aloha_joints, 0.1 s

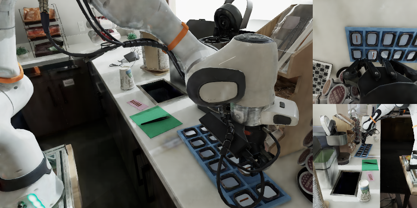R joints -25 22 -4 -117 4 146 -24, 550 -298 40, 11 -4 -99, 15 99 -2, 41. Camera 193 -551 468, 34 80 -49, 89 -44 -9
[-0.439, 0.377, -0.062, -2.044, 0.077, 2.545, -0.424, 0.47]

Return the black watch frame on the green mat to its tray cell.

[-0.461, 0.416, -0.046, -2.000, 0.108, 2.530, -0.462, 0.01]
